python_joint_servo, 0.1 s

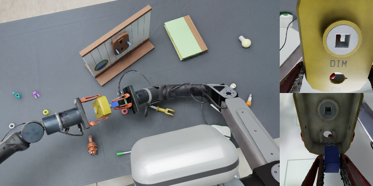R joints 3 168 -102 112 -57 23, 357 104 233, -17 81 56, -98 -8 -18, 18. L joints -23 108 -51 -43 22 -104, 353 158 255, 17 -92 -35, 98 11 18, 72. Camera 164 69 1029, 26 -7 -96, -25 -97 0
right.servo_j([0.046, 2.932, -1.774, 1.961, -0.996, 0.407])
right.gripper.move(0.018)
left.servo_j([-0.408, 1.892, -0.888, -0.753, 0.377, -1.810])
left.gripper.move(0.072)

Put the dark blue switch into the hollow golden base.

right.servo_j([0.048, 2.938, -1.778, 1.953, -1.003, 0.415])
right.gripper.move(0.000)
left.servo_j([-0.404, 1.913, -0.892, -0.770, 0.380, -1.790])
left.gripper.move(0.052)
